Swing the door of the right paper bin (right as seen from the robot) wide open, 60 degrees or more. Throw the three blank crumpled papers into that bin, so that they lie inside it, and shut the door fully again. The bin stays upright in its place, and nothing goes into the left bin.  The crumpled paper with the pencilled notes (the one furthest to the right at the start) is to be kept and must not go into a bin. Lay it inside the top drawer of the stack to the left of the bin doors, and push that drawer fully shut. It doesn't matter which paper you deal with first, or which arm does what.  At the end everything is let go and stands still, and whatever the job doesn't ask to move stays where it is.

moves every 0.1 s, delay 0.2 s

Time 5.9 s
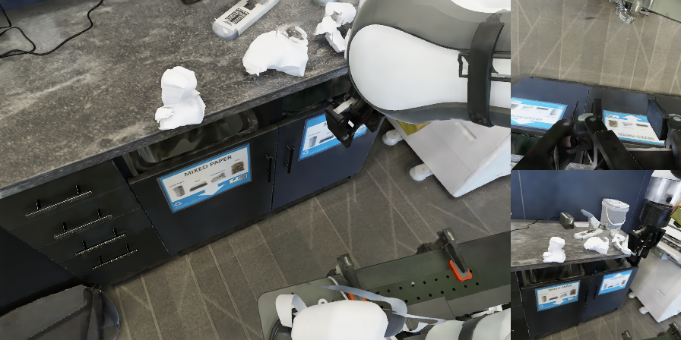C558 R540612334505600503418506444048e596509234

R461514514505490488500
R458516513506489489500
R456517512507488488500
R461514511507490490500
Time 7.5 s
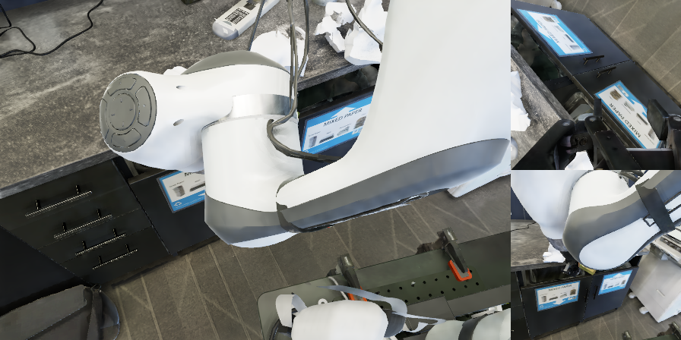C558 R496634339526584547468554422048e569509275

R451525505508486501500
R452525506508486501500
R453524507509487501500
R453525508509487501500
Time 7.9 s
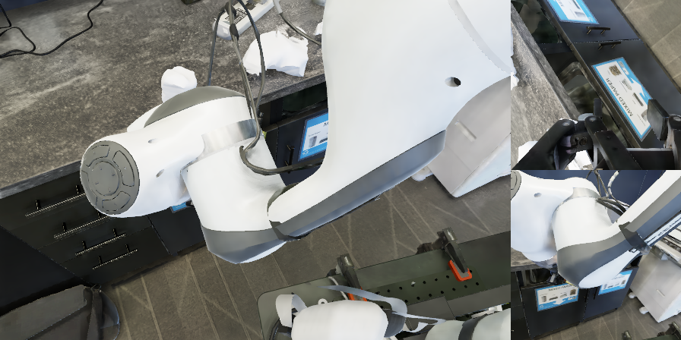C558 R484641339518581556479559422048e563513284

R453525508509486501500
R453525508509486501500
R454525509509486501500
R453525509509486501500
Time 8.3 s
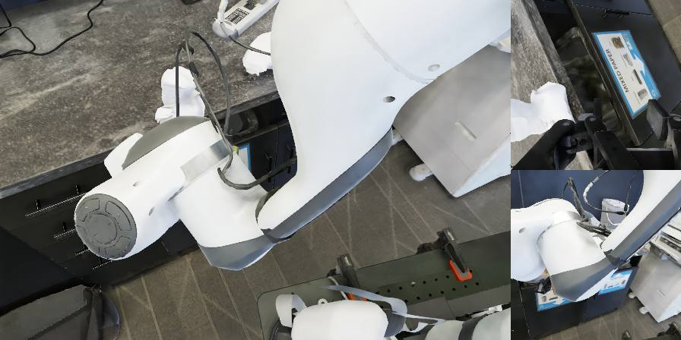C558 R471649339507576564491564424048e555519291

R453525509509486502500
R452526508510487502500
R452526508510487502500
R451526507510487502500
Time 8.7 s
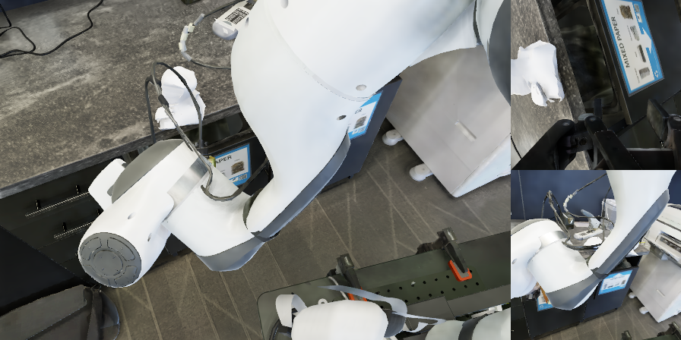C558 R457657340494571570504571429048e546528297

R451526507510487502500
R451525508510487502500
R451525508510487503500
R450525508510488503500
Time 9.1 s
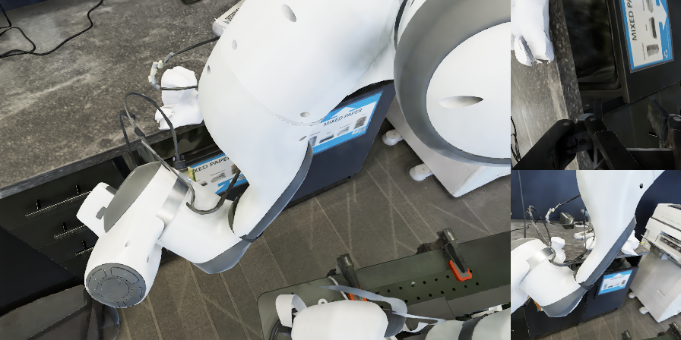C558 R446665340483566574513575436048e539536299

R450525508510488503500
R450525507509489503500
R450526507509490504500
R449526507509491505500
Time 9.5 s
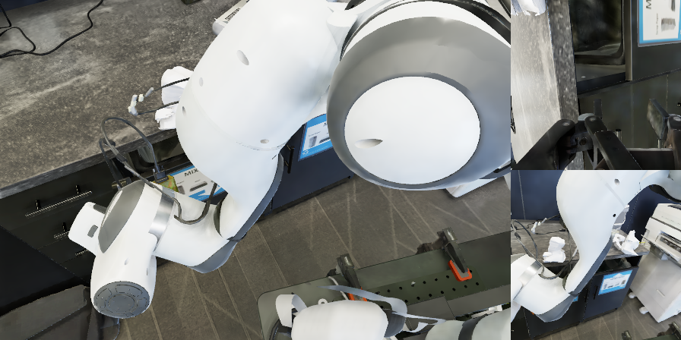C558 R434672340472559575520580444048e531546301

R449526507510492506500
R449526510509494506500
R449526512509495507500
R450525513508496507500
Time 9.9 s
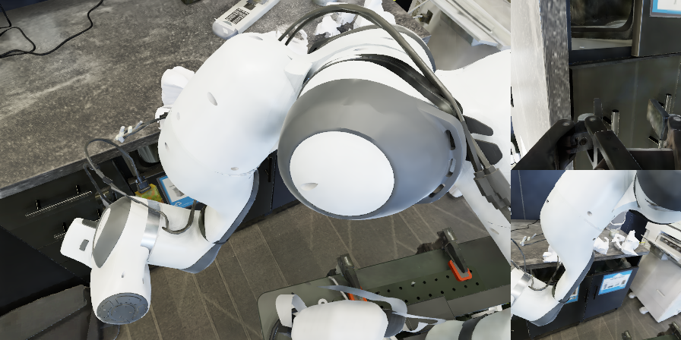C558 R421680341463553576523585453048e524558300

R454524518507497507500
R459522520506498506500
R465518520505499505500
R470515519504499504500
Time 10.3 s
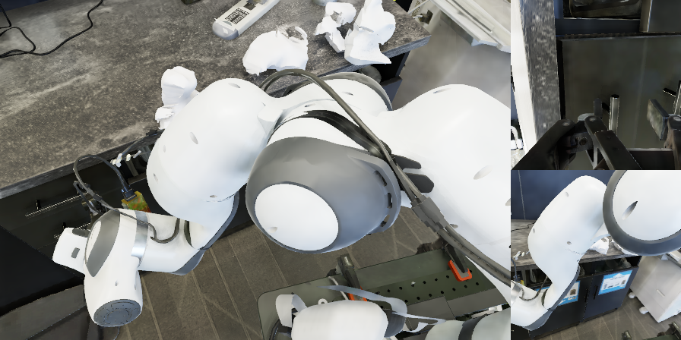C558 R409688344457546578521589459048e519573299

R473511517503498503500
R476508515502497502500
R479506513502497501500
R482504511502497500500
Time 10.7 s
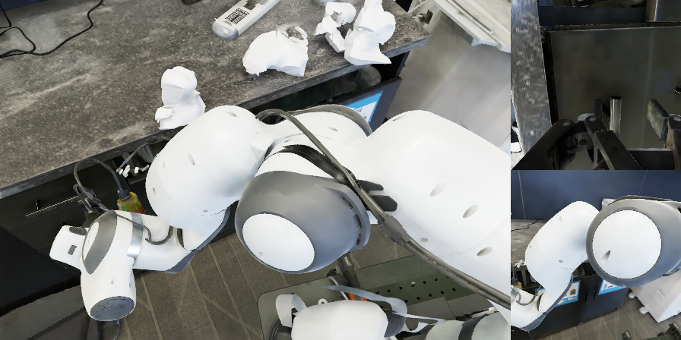C558 R404692348456543579517590461048e517582298

R484503509502497500500
R485503508502497500500
R486503508502497500500
R487503508502497500500
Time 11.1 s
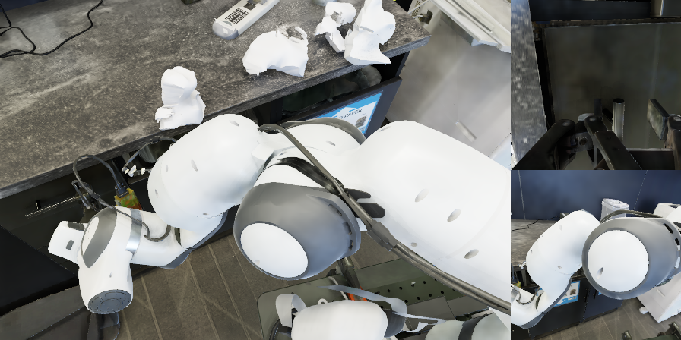C558 R401694351456542579516591461048e517587297

R488501506502497499500
R489500504502497499500
R490499502502497499460
R491498501502497500460
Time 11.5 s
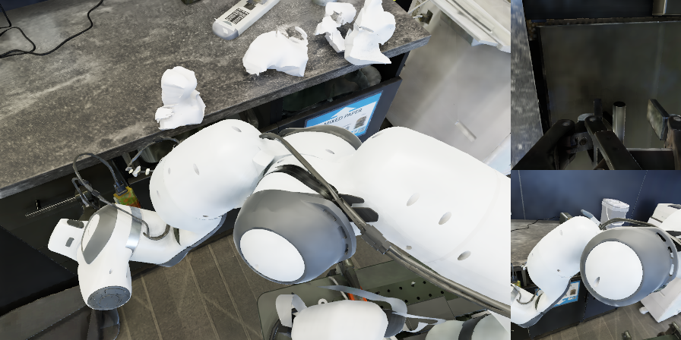C558 R400695353456542579517591461048e517590297

R492498501502497500460
R493498501501497500465
R494498501501498500474
R496500500501498499483
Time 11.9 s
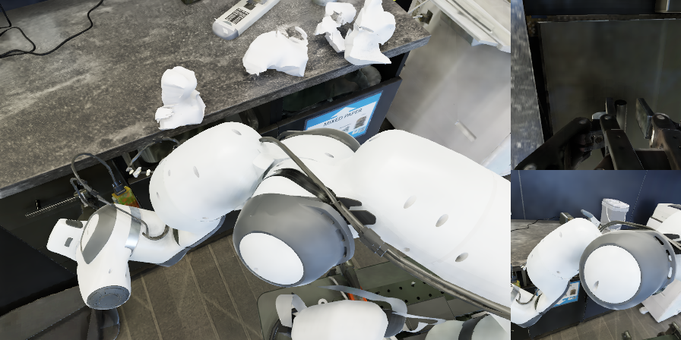C558 R399695353455541579517591462022e516591297

R499500499500499499488
R499500499500499499488
R499500499500499500488
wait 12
R505500485498497500490
R512501471496496499490
R515501463495495499490
R521501450493494500490
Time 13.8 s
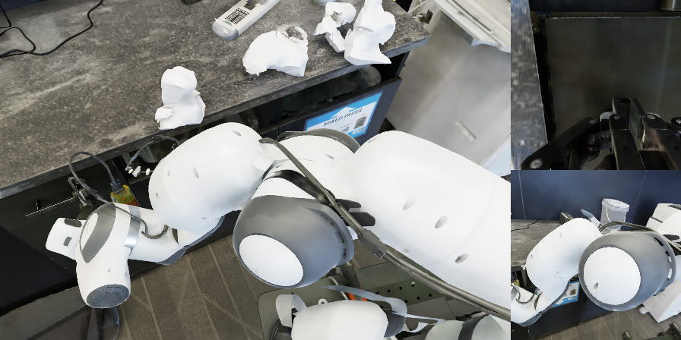C558 R398695353454541579517591463013e516590297

R525501441492493500490
R526501439492493500490
R528501434491493500490
R530501431490493500490
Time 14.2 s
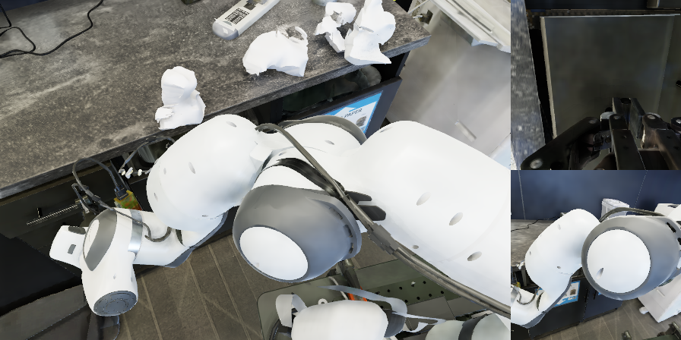C558 R402695345452544576519590461013e516583297

R529501433491494500490
R529501431490494500490
R530501430490493500490
R528501433490494501490
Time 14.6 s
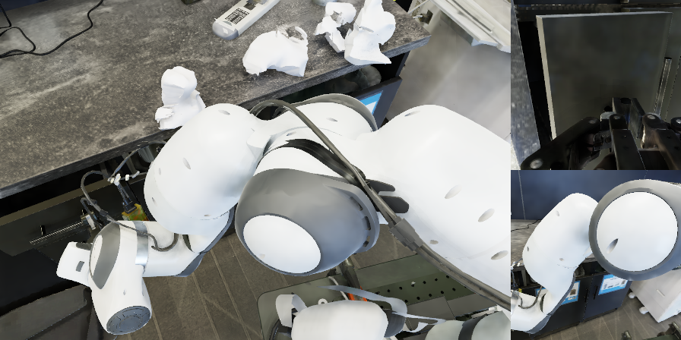C558 R407695334449548571522587456013e517574296

R529501432490493501490
R530501430490494501490
R528501434490494501490
R529501432490494501490
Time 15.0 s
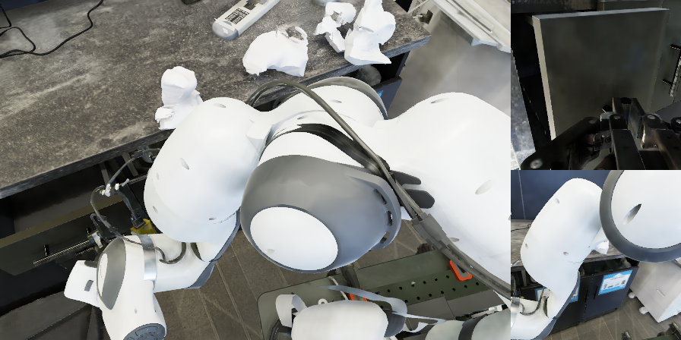C558 R412695323446552566523585453013e518568295

R529501433490494501490
R527501435491494501490
R522501446492495501490
R520501451493496502490
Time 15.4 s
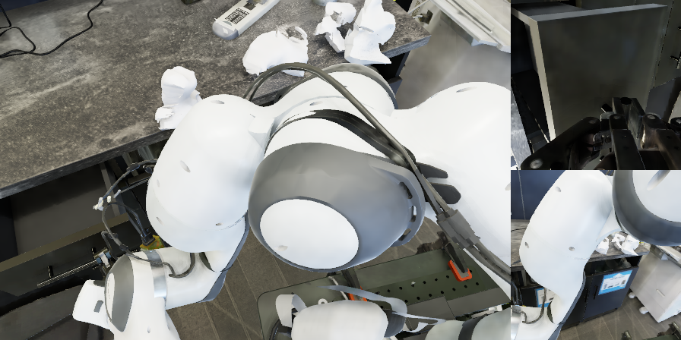C558 R418695311444556561525582449013e519563294

R518501455493496502490
R517501458493496502490
R516501460494496501490
R515501462494497501490
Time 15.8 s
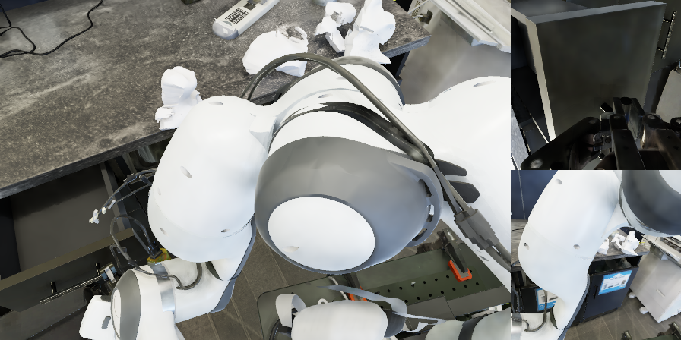C558 R422695303442558557527580446013e519559292

R514501464494497501490
R514501465495497501490
R513502466495497501490
R513502466495497502490
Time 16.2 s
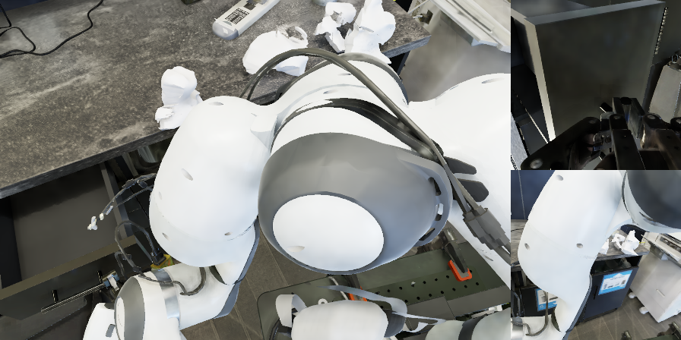C558 R423695299441559555527579445013e520558292

R512501468495497502490
R511501471495498501490
R510502474496498501490
R509502475496498501490
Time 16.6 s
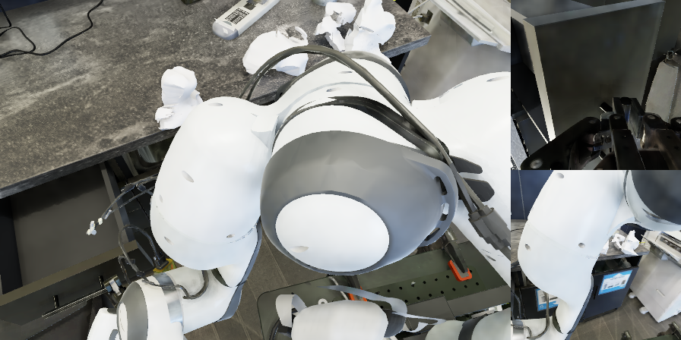C558 R425695296440560554528578444013e520557292

R508501476496498501490
R508501476496498501490
R508501476496498501490
R508502476496498501490
R508502476496498501490
R508501476496498501536
R508502476496498501536
R508501477496499501535
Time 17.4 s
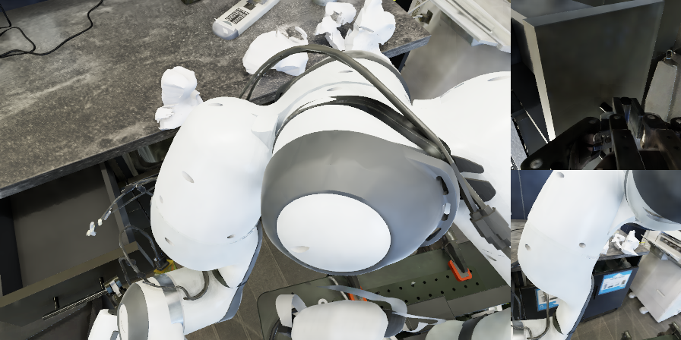C558 R425695296440560553528578444014e520557291

R508500483497500502526
R507498489498500501517
R506497498500500501508
R503495506
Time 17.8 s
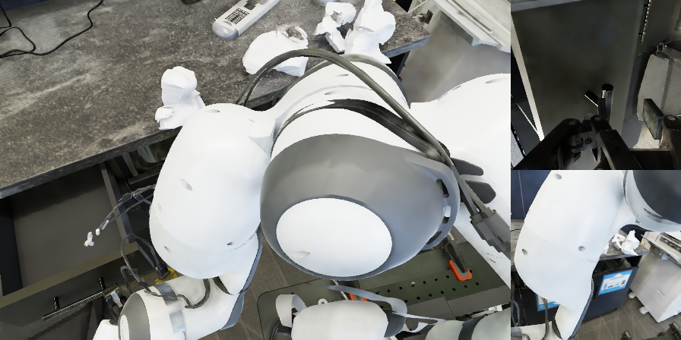C558 R426696289439562550529576441049e519557291

R501493509
R500493509
R500494507
R501496505
